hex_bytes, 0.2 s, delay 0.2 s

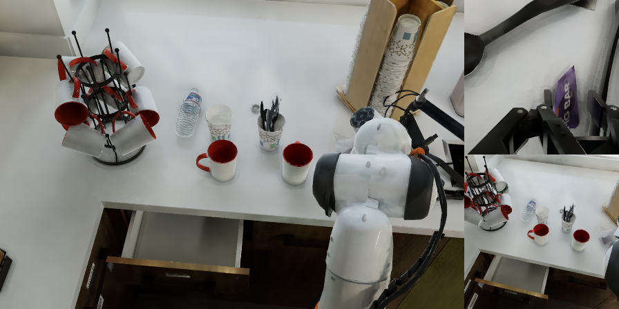R 534 1219 844, 57 82 5, 12 -2 -99, 43. Camera 1245, 0 80 60, 100 0 0

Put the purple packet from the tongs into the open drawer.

7EE80481680B8107F8808
